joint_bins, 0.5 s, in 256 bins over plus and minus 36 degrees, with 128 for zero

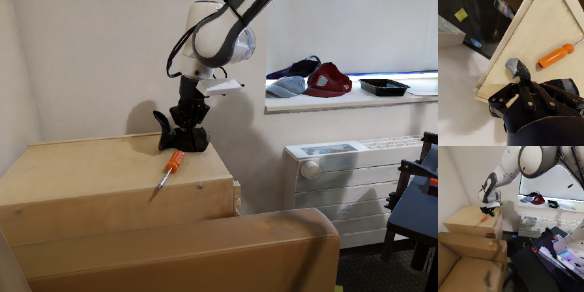R joints 29 57 -10 -80 16 148 11, 720 273 45, 18 8 -98, 3 100 8, 14. Camera 83 883 341, 61 -71 -35, -76 -64 -1

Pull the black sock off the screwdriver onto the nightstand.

155 139 95 147 110 104 177 0
